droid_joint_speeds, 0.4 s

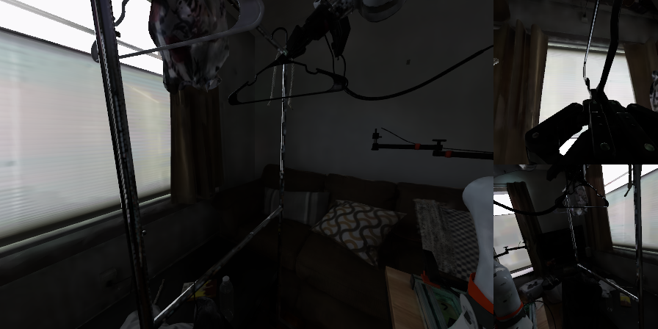R joints 15 -30 -20 -103 10 124 -22, 529 -56 1061, 77 21 -61, -24 97 3, 6. Camera 261 508 806, 59 -79 -18, -80 -60 -1

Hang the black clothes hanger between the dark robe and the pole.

[-0.05, -0.16, -0.03, -0.34, -0.01, 0.11, -0.09, 1.00]
